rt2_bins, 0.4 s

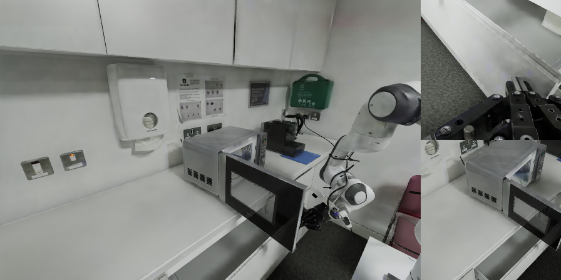R 383 -46 -94, 49 69 -52, 81 -58 -1, 0. Camera 136 648 534, 75 -59 -31, -62 -78 -1

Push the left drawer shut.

0 173 130 128 125 129 104 255
